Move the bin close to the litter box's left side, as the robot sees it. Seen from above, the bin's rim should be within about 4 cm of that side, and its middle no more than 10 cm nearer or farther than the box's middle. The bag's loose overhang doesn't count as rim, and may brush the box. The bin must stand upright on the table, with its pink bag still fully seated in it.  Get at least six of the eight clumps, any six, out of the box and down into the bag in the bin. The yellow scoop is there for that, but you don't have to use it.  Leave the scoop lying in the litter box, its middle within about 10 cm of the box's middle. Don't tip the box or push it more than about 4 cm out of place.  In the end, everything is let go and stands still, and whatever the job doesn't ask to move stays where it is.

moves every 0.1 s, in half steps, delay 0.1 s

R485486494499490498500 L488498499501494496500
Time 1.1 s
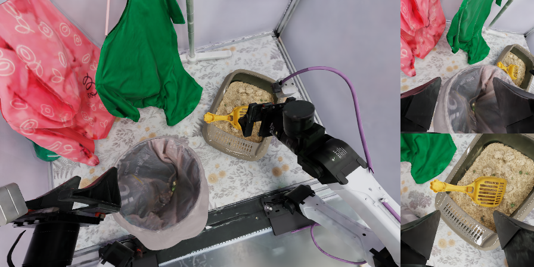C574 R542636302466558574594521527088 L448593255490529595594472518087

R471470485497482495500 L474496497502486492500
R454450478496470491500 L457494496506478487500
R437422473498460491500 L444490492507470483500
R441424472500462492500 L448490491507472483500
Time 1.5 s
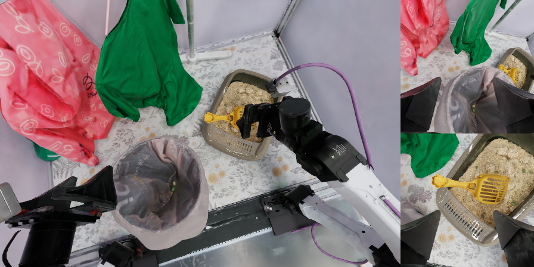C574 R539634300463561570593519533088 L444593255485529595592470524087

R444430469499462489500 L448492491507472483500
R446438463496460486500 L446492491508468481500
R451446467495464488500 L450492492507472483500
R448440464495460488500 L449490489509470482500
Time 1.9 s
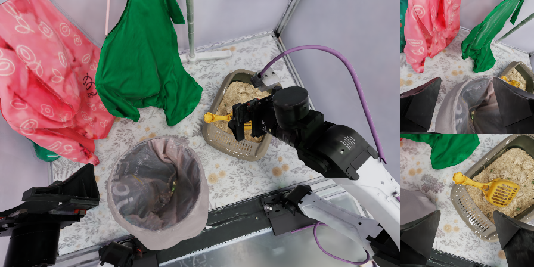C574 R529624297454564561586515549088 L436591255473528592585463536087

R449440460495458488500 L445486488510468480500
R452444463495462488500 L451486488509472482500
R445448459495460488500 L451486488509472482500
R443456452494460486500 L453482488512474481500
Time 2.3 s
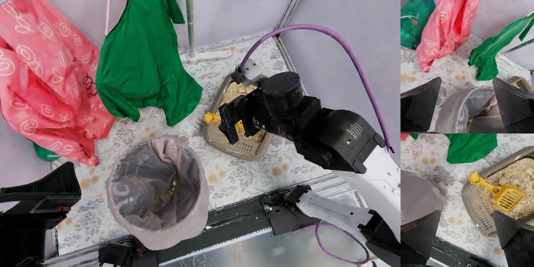C574 R521615294447568551576512564088 L428591254460528587575456549087

R445460455495462488500 L459480490511476482500
R437466450495462488500 L459478492513476483500
R436476448495464488500 L464478494511478482500
R428476446495464488500 L458480494511476482500
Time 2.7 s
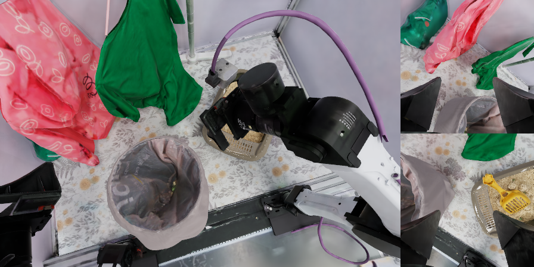C574 R511610288443572539564510576088 L420590252450528582564449557087

R422488446495466490500 L466482496511480484500
R429498450494470492500 L476484497510486488500
R441502453496474493500 L484486497509492490500
R449500460497480495500 L488484497509494492500
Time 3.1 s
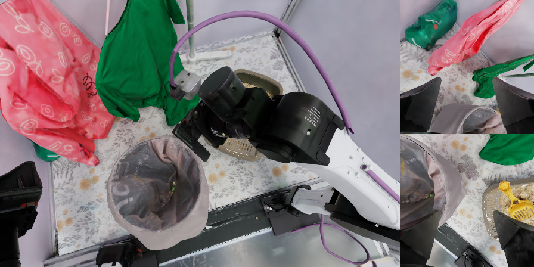C574 R498610282442577527551509585088 L414589252442530576554444563087

R463494470499484498500 L490482497508494494500
R470492475500488500500 L498482499507498496500
R475492480500490500500 L500484500506500495500
R475492480499490502500 L501486498
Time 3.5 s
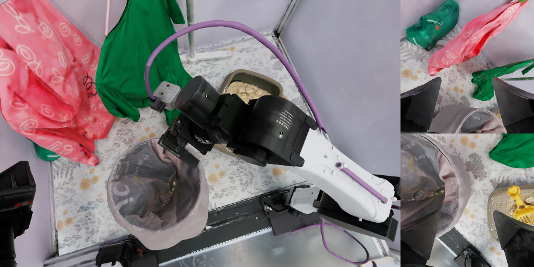C574 R492612278443579522546509589088 L412589252441530575551442564087

R474492482499490502500 L501486498
R478492483499492502500 L502486499
R478490483501492502500 L502486499
R478490481501492502500 L501488498
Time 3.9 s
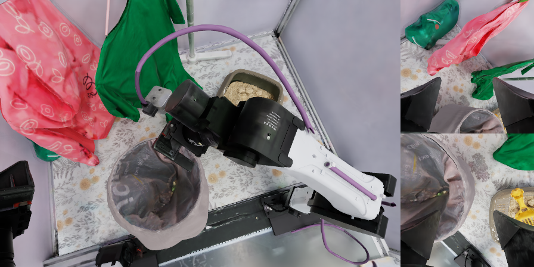C574 R489613276443580520543509590088 L412589252441530575550441563087

R480490482501492502500 L501492498
R485488487501494502500
R490488491
R493486494
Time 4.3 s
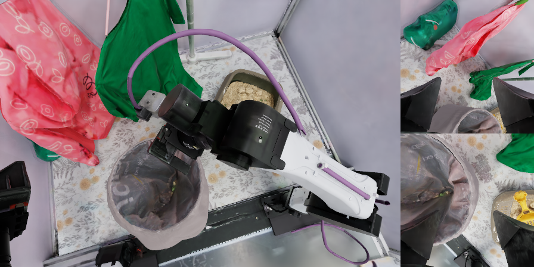C574 R487613275443580518541509591088 L412587252441530575550440562087

R494486492
R494486492
R494486492
R495488494
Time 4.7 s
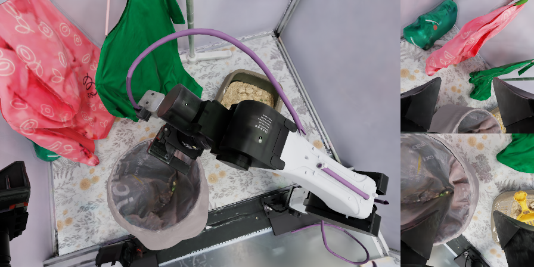C574 R487613275442580518541509591088 L412587252441530575550440562087

R497494497
hold
hold
hold
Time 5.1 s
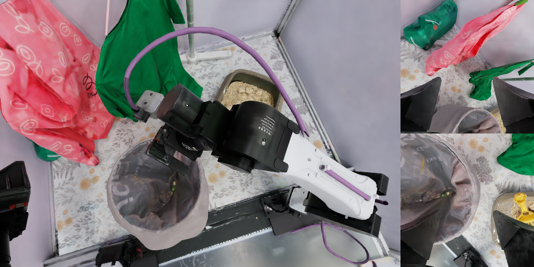C574 R486612274441579518540509591088 L412587252441530575550440562087

hold
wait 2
R496522501
R491544504499500498500
R486568506
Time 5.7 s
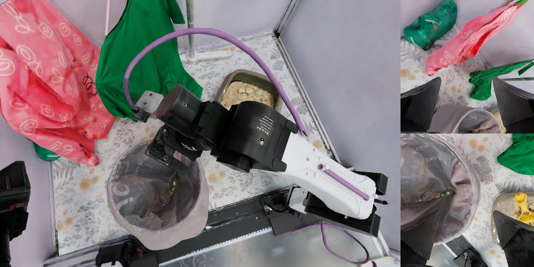C574 R486614274443580517540509591088 L412587252441530575550440562087

R481562507
R479544508504500509500
R479520508506500514500
R481500507508500517500
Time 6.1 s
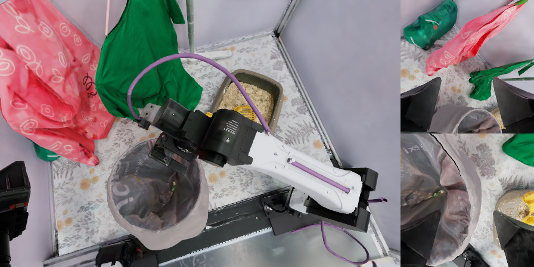C574 R485629275449585514541509591088 L412587252441530575550440562087

R484496506506500516500
R488494505506500514500
R491496504505500512500
R493498502505500510500
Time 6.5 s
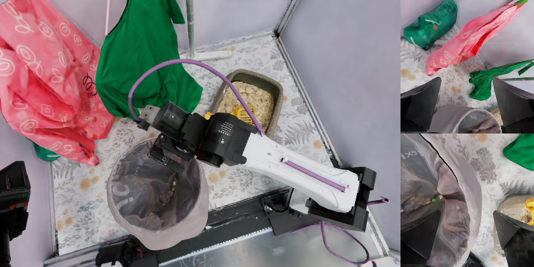C574 R483632275447584515540509591088 L412587252441530575550440562087

R493498502504500509500
R496498501504500509500
R496498501504500509500
R498494501504500509500
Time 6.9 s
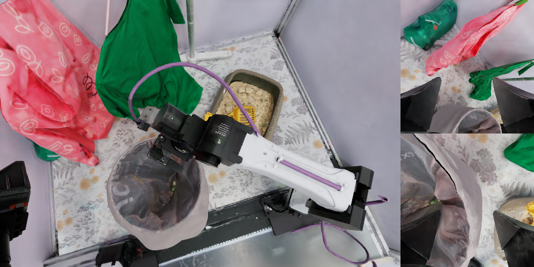C574 R482635276447584515540509591088 L412587252441530575550440562087

R498488499504500509500
R498482499504500509500
R500482500504500509500
R500482500504500507500
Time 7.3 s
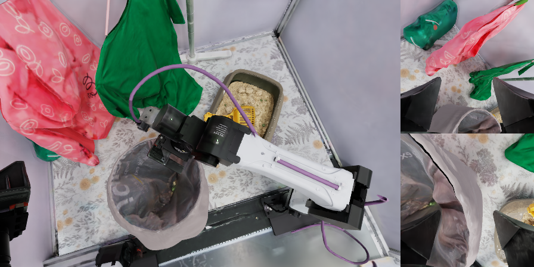C574 R482636276447583515540509591088 L412587252441530575550440562087

R500482500504500507500
R502482499504500507500
R502486499503500505500
R500494500
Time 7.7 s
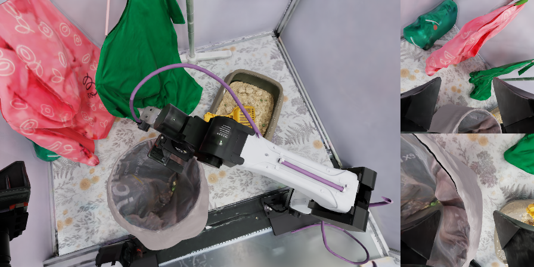C574 R482634276445582516540509591088 L412587252441530575550440562087

hold
R498506501
R498506501
R498506501
R499506502
R499506502
R499506502
R499506502
R499506502
R499506502500500500460
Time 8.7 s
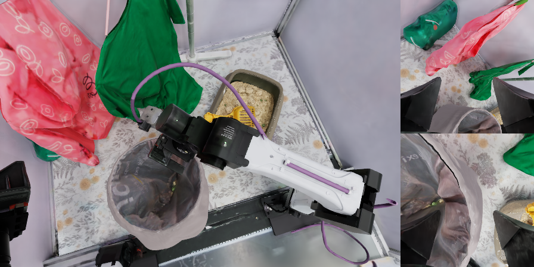C574 R482633275443581516539509591088 L412587252441530575550440562087

R499504502500500500460
R499504502500500500460
R501504502501502498460
R503504503501502498460
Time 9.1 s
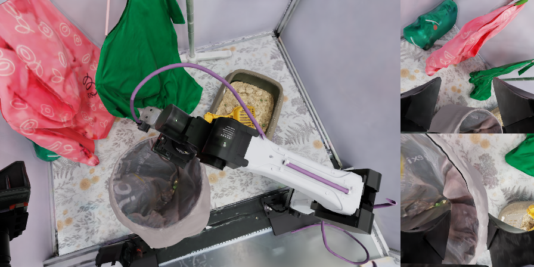C574 R482633275443581515539510592050 L412587252441530575550440562087

R503504503501502498460
R503504505501502498460
R503504503
R501504502
R501504502
R501504502
R503504503
R501504502
R501504502
R501504502
R501504502
R501504502
R501504502
R501504502
R501504502
R503504526
R502504549
R501504573
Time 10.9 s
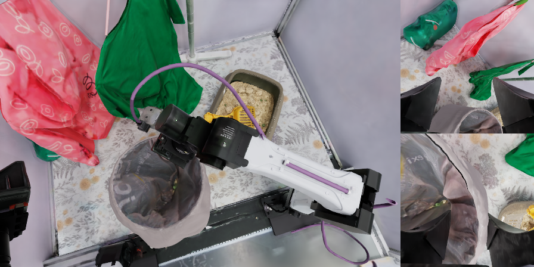C574 R482633275443581515539510592050 L412587251441530575550440562087

R505506597
R511506584
R517506576
R517508561502494494490
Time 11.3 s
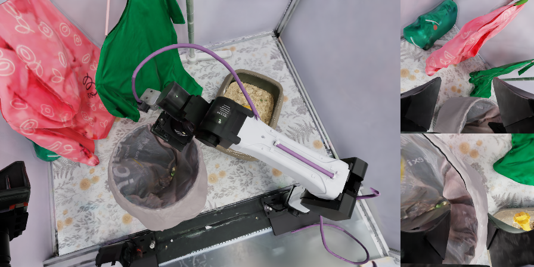C574 R480633287441579517541511591050 L412587251441530575550440562087

R517508557500492494490
R518508553500494494490
R519508547500496492490
R522508538500496492490
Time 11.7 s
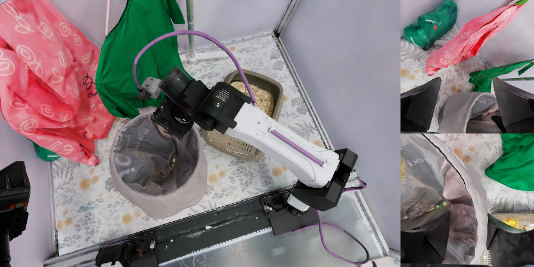C574 R479633295440579516540511591049 L412587251441530575550440562087

R522508531500496492490
R523508530500496492490
R522508531500496492490
R521508533500498492490
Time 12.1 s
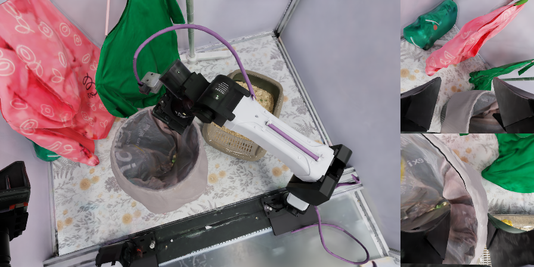C574 R479633298441579516539511591049 L412587251441530575550440562087

R521508533500498492490
R523508528500498492490
R523508521500500494490
R522508517500500494490
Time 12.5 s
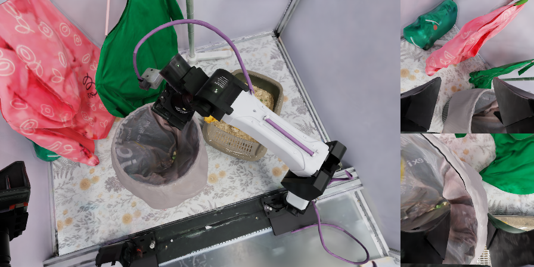C574 R479633301441579515539511592049 L412587251441530575550440562087

R523508515500500494490
R523508515500500494490
R523508515500500494490
R521508513500498494490
R516508509500498492490
R512508501500498494490
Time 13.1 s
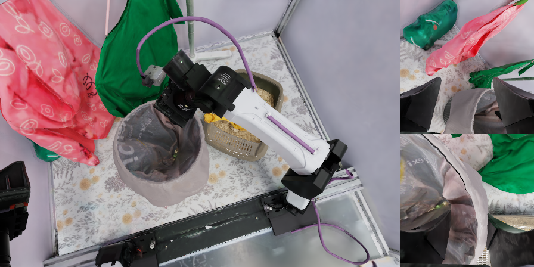C574 R481633303441579515539512591049 L412587251441530575550440562087

R509508498500498494490
R507508496
R507508496
R507508496
R507508496
R507508496
R507506498
R507506498
R505506497
R505506497
R505506497
R505506497
R505506497
R505506497
R505506497
R505506497
R505506497
R505506497501500496538
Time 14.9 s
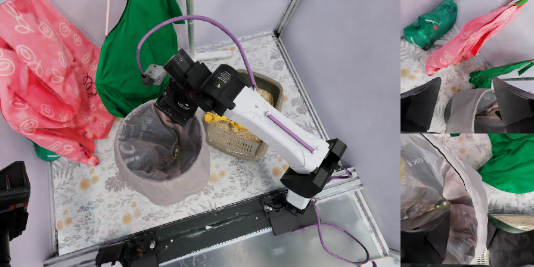C574 R481633303441579515539511592049 L412587251441530575550440562087

R505506497501500496538
R505506497501500496536
R483484493497500512500
R473464494498500520500
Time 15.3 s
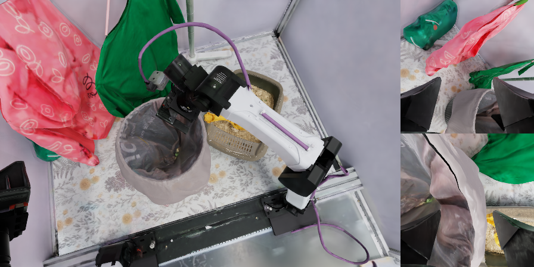C574 R486639303450585516539506592087 L412587251441530575550440562087

R473462494498500520500
R474464497501500519500
R476438495504502528500
R482414497509502534500
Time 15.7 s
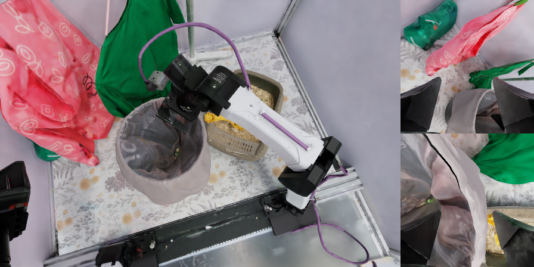C574 R485638303449585515539507592087 L412587251441530575550440562087

R493376494516502546500
R504346493520504554500
R522332496523508557500
R533332501525512557500
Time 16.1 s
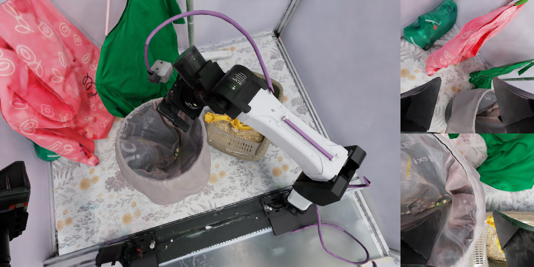C574 R485625303436574521540509591087 L412587251441530575550440562087

R552386507517516541500
R568438511510520524500
R574478518503522511500
R554496516498516506500
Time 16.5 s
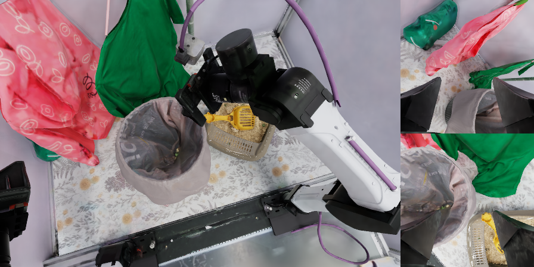C574 R496607304426558534547508588087 L412587251441530575550440562087

R556506516499518502500
R561508518500520500500
R578516517499524498500
R566504517502522501500
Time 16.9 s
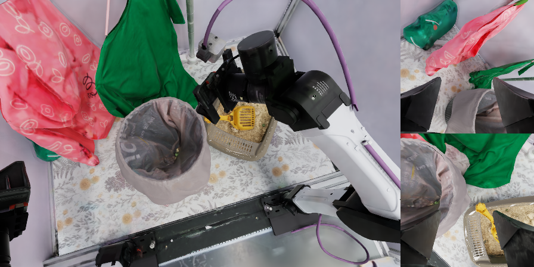C574 R506610306430560538555510583087 L412587251441530575550440562087

R563514520502524499500
R560528522501526498500
R566544530499530496500
R554534528501526496500
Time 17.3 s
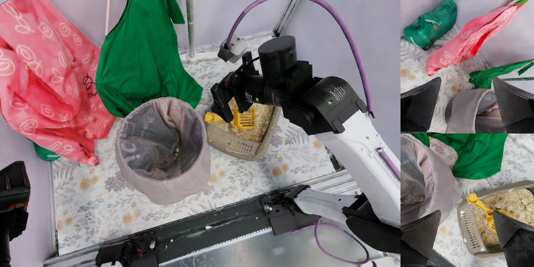C574 R516615308436563545564511576087 L412587251441530575550440562087

R549532533503528497500
R546534534503528497500
R556548537503532497500
R549536533503528497500
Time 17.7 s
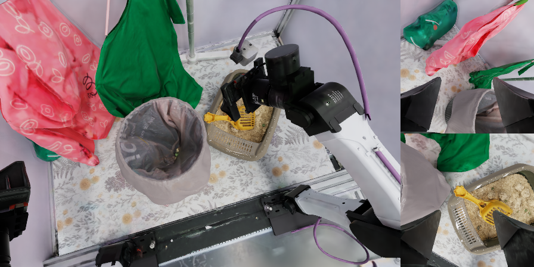C574 R525623311445567550574510567087 L412587251441530575550440562087

R544540534505530497500
R541538537505530497500
R548552541506534495500
R541540537506530495500
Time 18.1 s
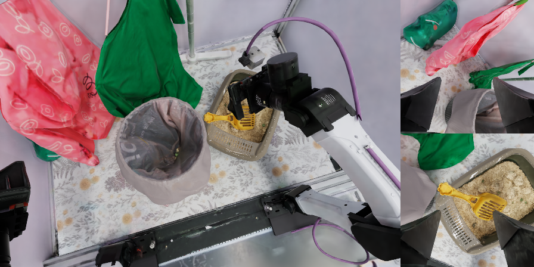C574 R532632315454570555582509556087 L412587251441530575550440562087

R541542539506530495500
R542544541506532495500
R549558546504536495500
R543550538504530495500
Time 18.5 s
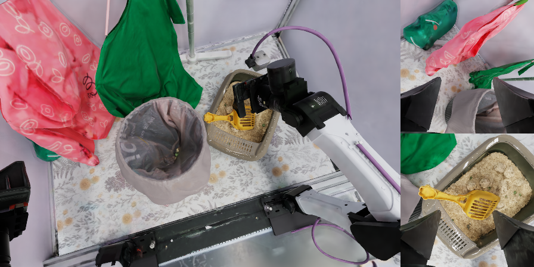C574 R538640318465572560589507545087 L412587251441530575550440562087

R543554540502530494500
R540556541502530494500
R543560540500530492500
R540560535500528492500
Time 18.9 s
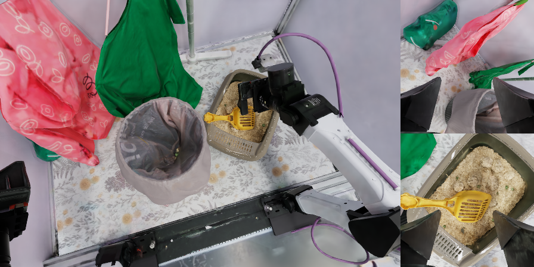C574 R545648322474573563595505532087 L412587251441530575550440562087

R531544530502522494500
R526532526504520495500
R524528526503518497500
R522528523501516496500
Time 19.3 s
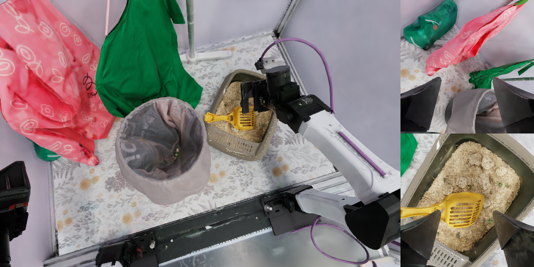C574 R549654325482574564597503523087 L412587251441530575550440562087

R520530518499514496500
R518530516500512494500
R517528513502512494500
R519528514502512494500
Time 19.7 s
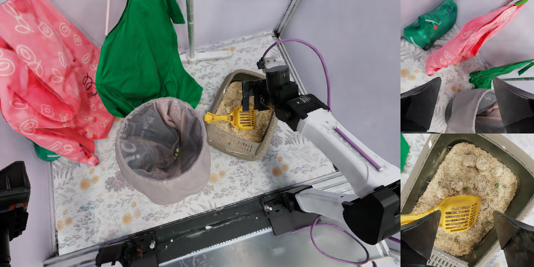C574 R551656327485575565598503519087 L412587251441530575550440562087

R519526514499512496500
R517520513501510496500
R512516510501508496500
R508512507501506496500
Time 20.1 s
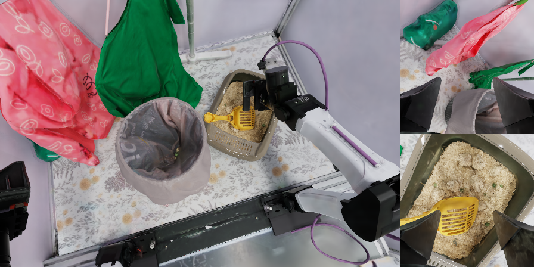C574 R552658328488575565599502516087 L412587251441530575550440562087

R508512507501506496500
R507512506501506496500
R507512506501506496500
R507512504
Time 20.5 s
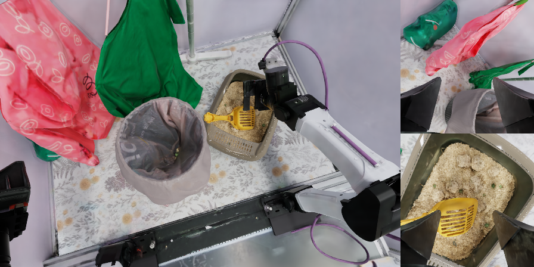C574 R553659328489575566599501515087 L412587251441530575550440562087

R504510501
R502504501
hold
hold
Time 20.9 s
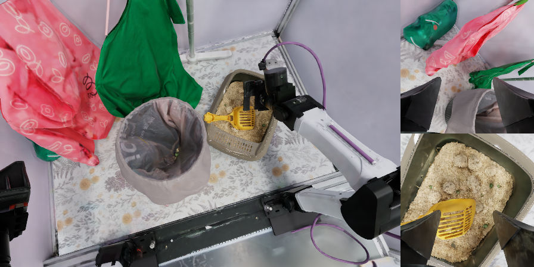C574 R554660328491575566599500513087 L412587251441530575550440562087

hold
hold
R501514511494506500460
R503528524489512501460
R509548542484522499471
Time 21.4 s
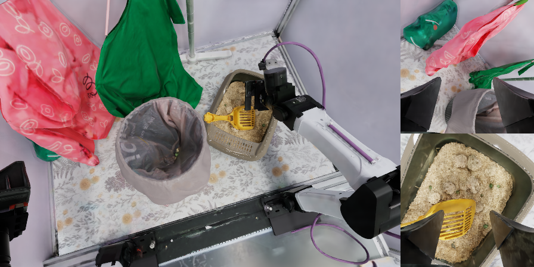C574 R554662329492576565599500512062 L412587251441530575550440562087

R514548560483530501500
R515528556489530501500
R514532544493524502500
R511536526494518500500
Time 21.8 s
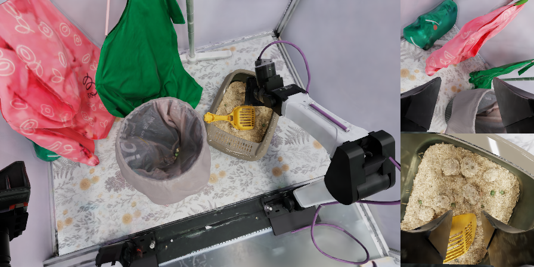C574 R554672336500582558600500501047 L412587251441530575550440562087

R510538524496514501500
R509534528499512502500
R506516531503510503500
R504506530506508502500
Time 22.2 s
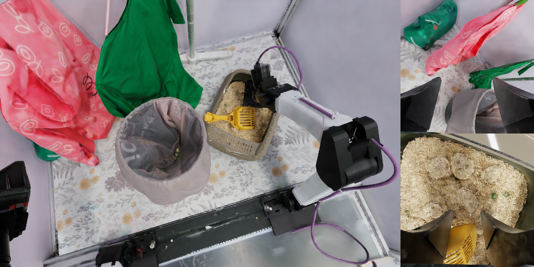C574 R556682337504585552600499494047 L412587251441530575550440562087

R501504525506504502500
R501504523506502502500
R502504521506502502500
R503506518
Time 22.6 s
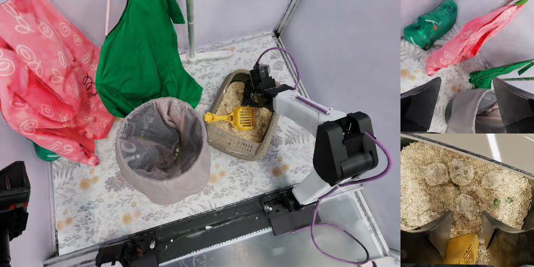C574 R556684338504585553600500493047 L412587251441530575550440562087

R504510514
R506514508
R507512504
R508508500
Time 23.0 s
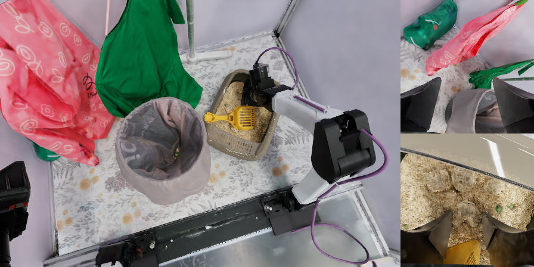C574 R555686340504583555600501493047 L412587251441530575550440562087

R507506498
R509506498
R509506496
R507506496
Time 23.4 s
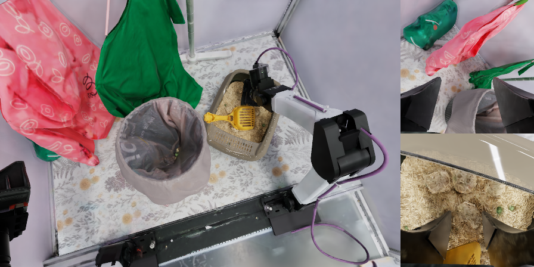C574 R555686341503583556600501493047 L412587251441530575550440562087

R507506496
R506506495
R506506495
R506506495
R504506495
R504506495
R502506494
R502506494
R502506494
R502506494
R502506494
R502506494498500499494
R502506494498500499494
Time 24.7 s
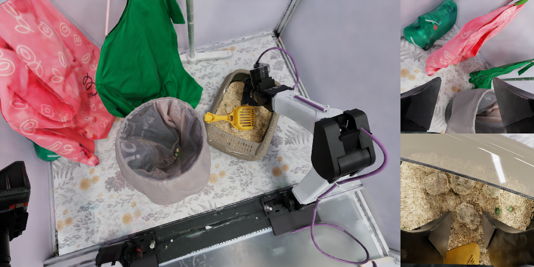C574 R556686341504583556600501492047 L412587251441530575550440562087

R502504494498500499488
R497504495498498499488
R497504495498498501488
R498504493498498501488
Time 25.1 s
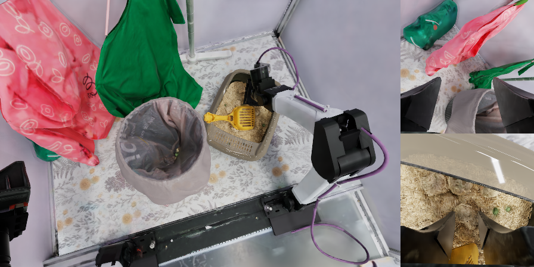C574 R556686341505583556600500491035 L412587251441530575550440562087

R498504493498498501494
R497504495498498501494
R496490499498498501494
R495476503498498501504
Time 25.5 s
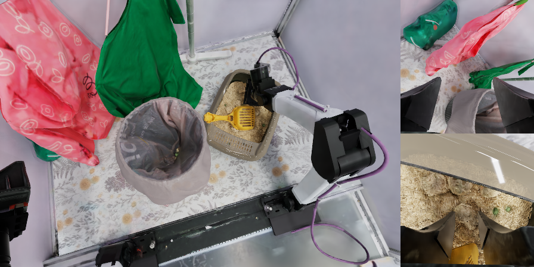C574 R556686341505583556600500491035 L412587251441530575550440562087

R493450504
R493422504
R480376503503492503500
R468332509513486506500
R465340519519486508500
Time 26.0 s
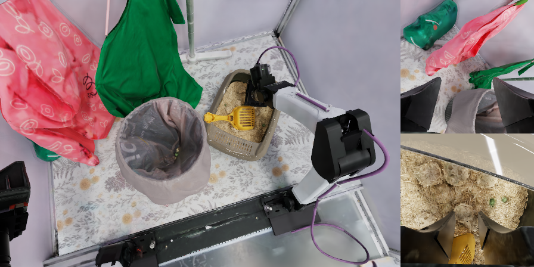C574 R557684338507587548600497492035 L412587251441530575550440562087

R470362525522488509500
R452362507524476511500
R433350487524464511500
R433356493526468512500
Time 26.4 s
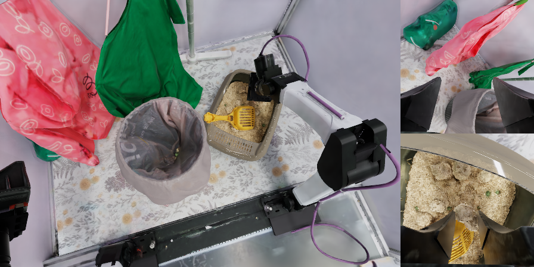C574 R556672337504587549600498496035 L412587251441530575550440562087

R443366508530474513500
R436360504532470513500
R427354487531460515500
R430364490529462515500
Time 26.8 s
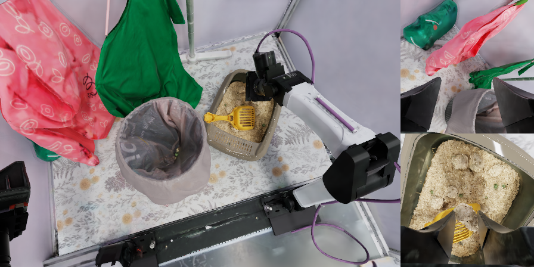C574 R550663333496586551600501507035 L412587251441530575550440562087

R417338484534456518500
R438360498533468516500
R429354486533460516500
R418344474532454518500
